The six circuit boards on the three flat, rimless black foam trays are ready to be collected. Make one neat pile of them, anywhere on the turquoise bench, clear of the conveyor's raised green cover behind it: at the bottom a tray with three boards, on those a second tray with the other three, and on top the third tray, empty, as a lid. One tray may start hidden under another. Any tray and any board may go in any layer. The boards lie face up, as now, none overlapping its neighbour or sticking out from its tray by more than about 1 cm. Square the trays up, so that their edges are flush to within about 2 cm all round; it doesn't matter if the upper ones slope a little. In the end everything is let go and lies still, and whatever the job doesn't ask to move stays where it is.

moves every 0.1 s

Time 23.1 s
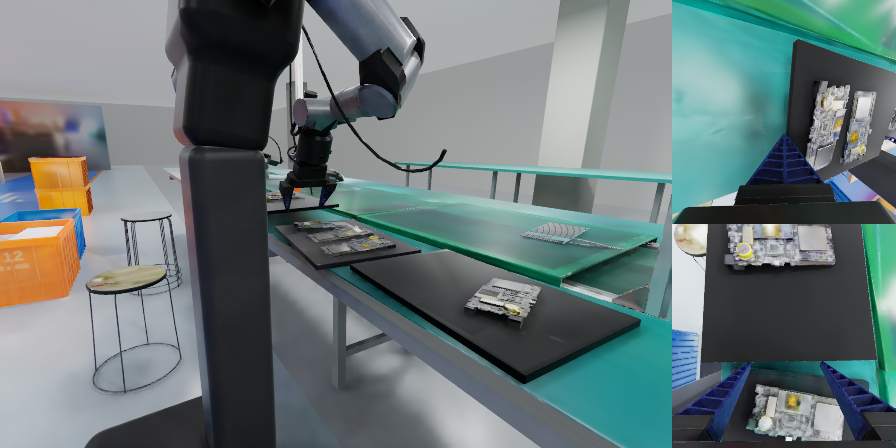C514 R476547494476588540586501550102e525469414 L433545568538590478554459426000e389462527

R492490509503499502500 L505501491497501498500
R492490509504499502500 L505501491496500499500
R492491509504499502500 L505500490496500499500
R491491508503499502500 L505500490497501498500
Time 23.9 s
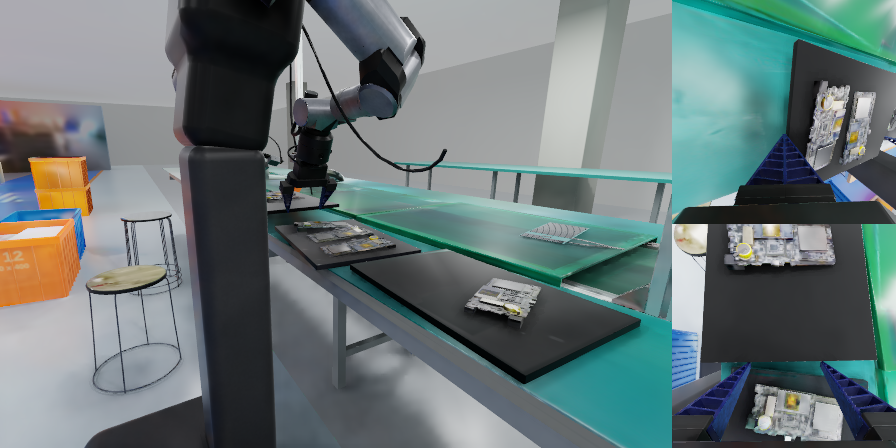C514 R476547494476588540586501550102e525469414 L433545568538590478554459427000e389462527

R491491509503499502500 L504501491497501498500
R491491509504499502500 L504501491497501499500
R491491509504499502500 L505500490497501499500
R491491509503499502500 L505500490497501498500
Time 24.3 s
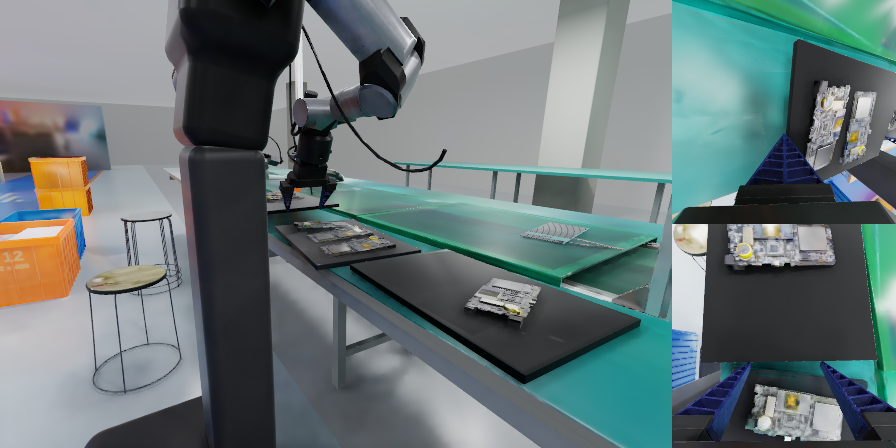C514 R476546494476588541586500550102e525469414 L433545568538590478554459427000e389462527

R491491508503499502500 L505501490497501498500
R491491509503499502500 L505501490497501498500
R491491509503499502500 L505500491497500498500
R497490499503500502500 L510500482497501499500
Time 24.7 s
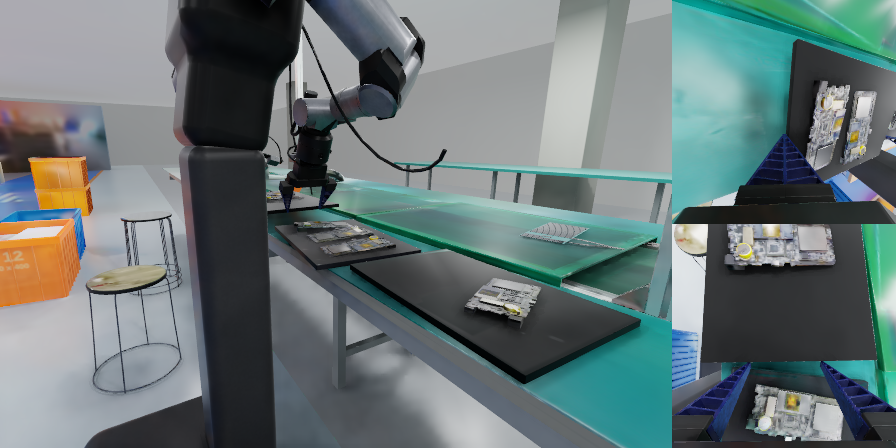C514 R476546493476588540586501550102e526469413 L433545567538590478554459427000e389462527

R503489489 L516499474496502499500
R506491481502500501500 L521500466496503499500
R507492477501500500500 L522501462497503499500
R507493477501500501500 L522501462497503499500
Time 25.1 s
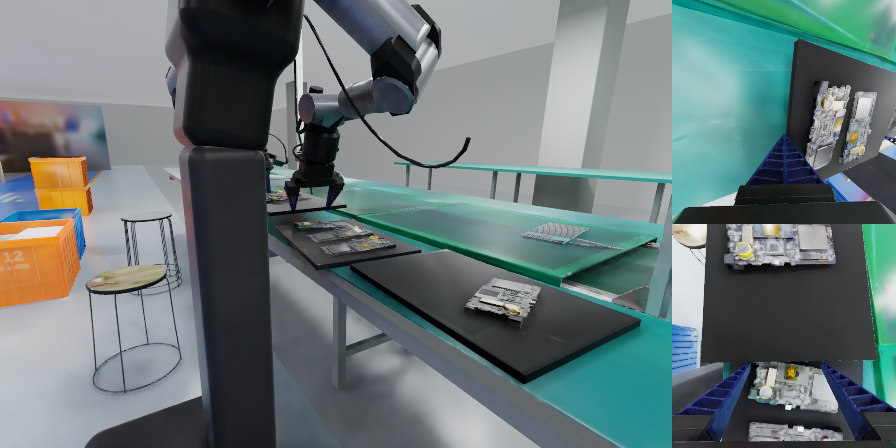C514 R482545483478589540587500549102e531468404 L440545557537590476553458426000e385464523

R507493477501500501500 L522500462497503499500
R508493477501501501500 L523500462497503499500
R507494478 L522500462497503500500
R508494478501500501500 L522500462498504500500
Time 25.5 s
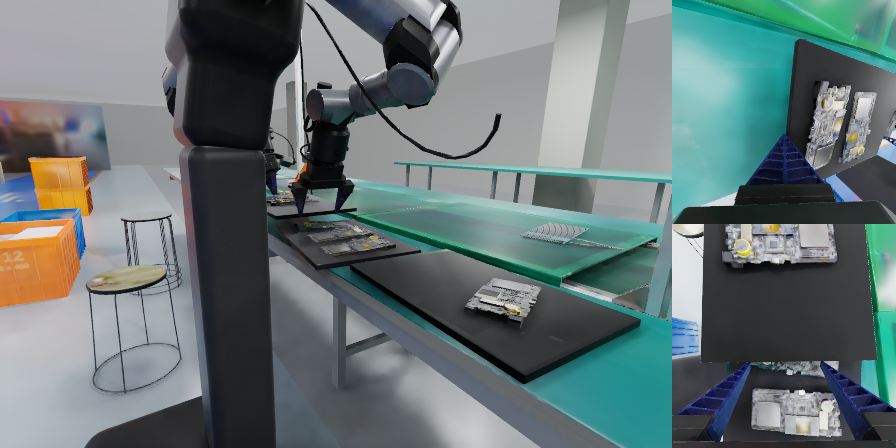C514 R488545470479590538588501547102e536466393 L448545546536590475552459425000e384466519

R508493477501500500500e504498471 L523500461498504499500
R507494479e503498471 L522500462497503499500
R507494479501501501500 L522500462497503499500
R509493478 L524499462497503499500
